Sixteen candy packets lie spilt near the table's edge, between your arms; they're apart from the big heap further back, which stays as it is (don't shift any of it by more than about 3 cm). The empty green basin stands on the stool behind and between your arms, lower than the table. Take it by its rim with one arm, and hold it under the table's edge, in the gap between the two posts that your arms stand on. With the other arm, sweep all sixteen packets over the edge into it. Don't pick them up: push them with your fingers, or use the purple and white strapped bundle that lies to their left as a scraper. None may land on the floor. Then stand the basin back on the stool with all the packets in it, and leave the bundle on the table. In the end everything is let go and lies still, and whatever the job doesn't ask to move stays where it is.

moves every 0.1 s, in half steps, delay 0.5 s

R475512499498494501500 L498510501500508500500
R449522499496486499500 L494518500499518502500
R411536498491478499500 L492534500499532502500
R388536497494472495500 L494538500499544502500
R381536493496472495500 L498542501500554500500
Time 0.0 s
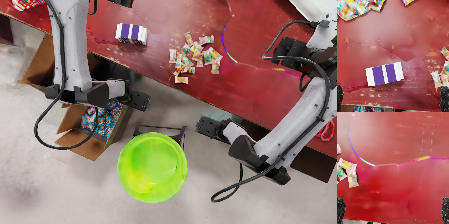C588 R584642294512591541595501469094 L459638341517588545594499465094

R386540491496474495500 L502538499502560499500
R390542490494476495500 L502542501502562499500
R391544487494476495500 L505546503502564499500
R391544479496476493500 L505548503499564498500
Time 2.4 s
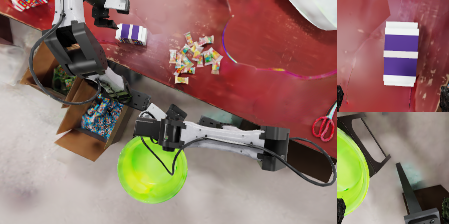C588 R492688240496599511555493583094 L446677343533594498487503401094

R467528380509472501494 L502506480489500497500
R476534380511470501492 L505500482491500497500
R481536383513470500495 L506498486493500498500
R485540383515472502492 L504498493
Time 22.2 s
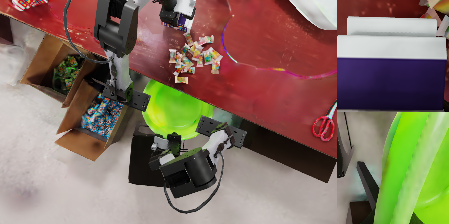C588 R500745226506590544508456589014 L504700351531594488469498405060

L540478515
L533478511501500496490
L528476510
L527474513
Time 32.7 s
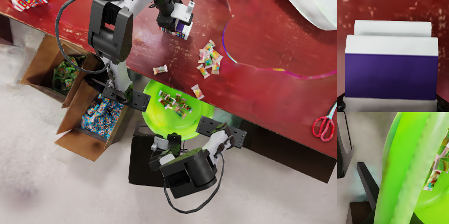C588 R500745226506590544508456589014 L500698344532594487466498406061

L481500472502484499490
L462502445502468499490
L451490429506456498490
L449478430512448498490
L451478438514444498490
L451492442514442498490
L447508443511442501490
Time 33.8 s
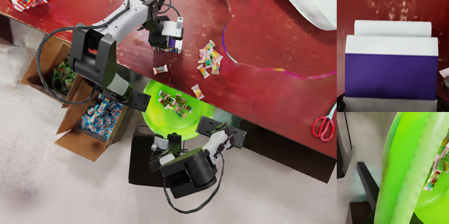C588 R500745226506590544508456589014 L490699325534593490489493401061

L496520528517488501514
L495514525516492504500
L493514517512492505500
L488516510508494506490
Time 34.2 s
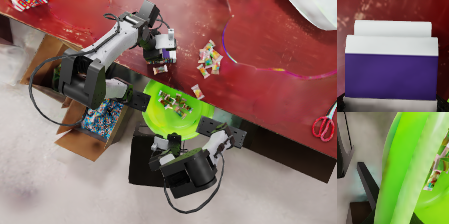C588 R500745226506590544508456589014 L484703315535594494508491401061

L488516508508494506490
L488516508509494508494
L488512510509494508500
L493506511508496506500
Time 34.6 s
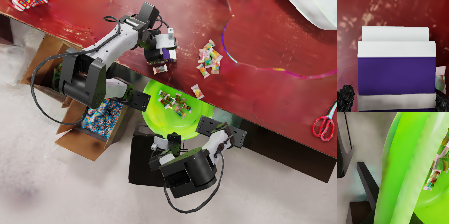C588 R500745226506590544508456589014 L485705317536593498510494401073

L495500510507498504500
L500506492507498502500
L504510472
L510514438
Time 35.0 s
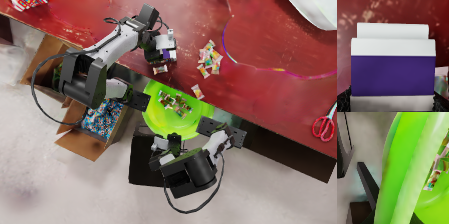C588 R500745226506590544508456589014 L484706317536593499512495401064

L517514411
L518510390493502498500
L514510383487498500500
L509508386485496500500
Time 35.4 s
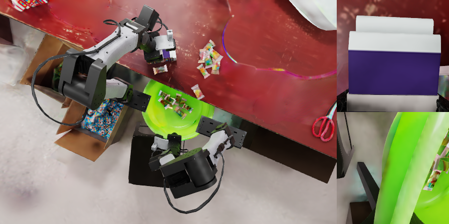C588 R500745226506590544508456589014 L483708317534594502514498401064

L502510391482494503500
L492512413481492506500
L484514434482492510500
L478514456483492512489
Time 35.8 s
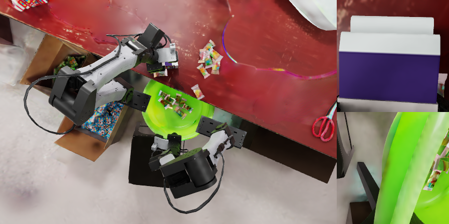C588 R500745226506590544508456589014 L487709307535593510512506401064

L479514465485496511489
L478514469485498511492
L478514469485500511492
L478514469486500510492
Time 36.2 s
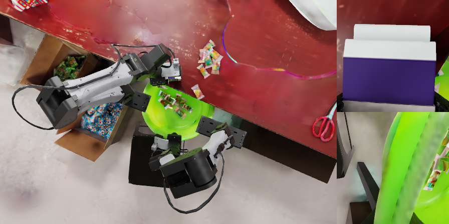C588 R500745226506590544508456589014 L491708294539592509511506401064

L481474472486502510490
L484434476486504510490
L522412495488514508490
L569400521494522500490
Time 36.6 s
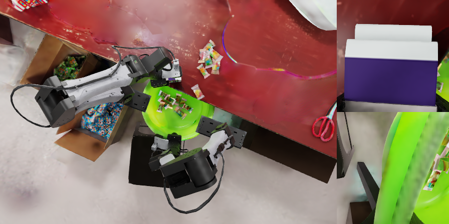C588 R500745226506590544508456589014 L491708293538592510514505401062

L616424544496532493490
L636456554498538492490
L644474558499544490490
L657470567503546482490
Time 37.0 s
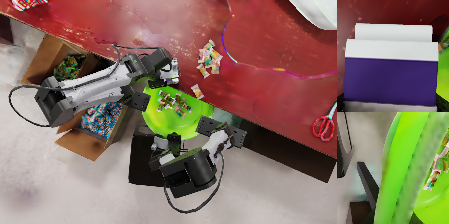C588 R500745226506590544508456589014 L487705291532595506515502401061

L670460575506546477490
L672462575505546475490
L667470572502546479490
L659478566501548483490
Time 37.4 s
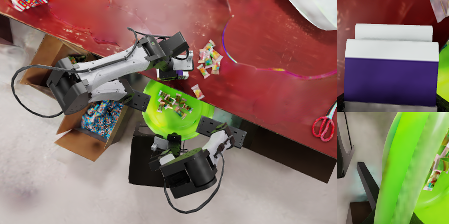C588 R500745226506590544508456589014 L500698297525597498506497400061

L646486560498546486490
L631492552497544490490
L613496541496542493490
L601500536494540494490
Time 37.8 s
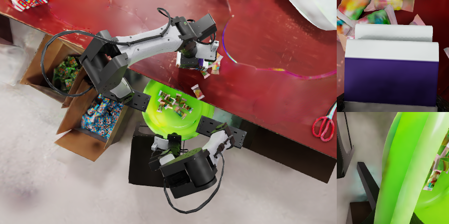C588 R500745226506590544508456589014 L522697308526596494488497401061

L587502525493538496490
L577502518493534496490
L557502510491530497490
L542502500491526497490
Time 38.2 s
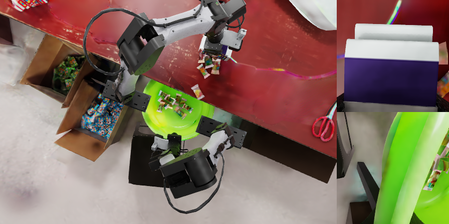C588 R500745226506590544508456589014 L546697321529595491471500404061

L527500492489522499490
L519498488491518499490
L512498486491514497490
L507498483491512497490
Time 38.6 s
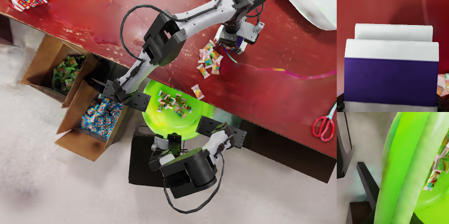C588 R500745226506590544508456589014 L560698329529595489459502409061

L509498483492512494490
L513496488494510494490
L515496487493510492490
L515496487493510492490
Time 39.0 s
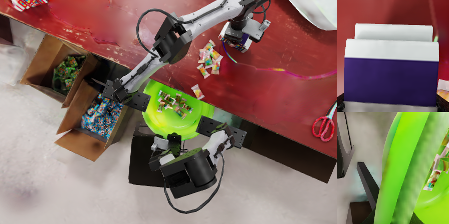C588 R500745226506590544508456589014 L564699331527595487454501411061

L514498490494510494490
L510498493496506495490
L507500496
L501500496
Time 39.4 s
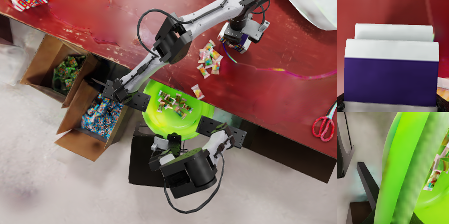C588 R500745226506590544508456589014 L564699330526595485453499412061

hold
hold
hold
L474510523500510500490
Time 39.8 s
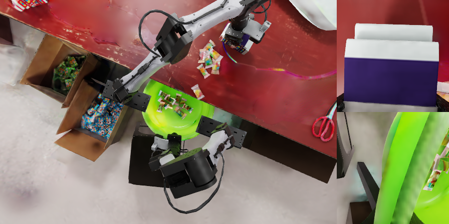C588 R500745226506590544508456589014 L565698329528594482449499414061

L448516547500520500490
L453540552500520500490
L466556559500512500490
L481554539501506502490
L493552517
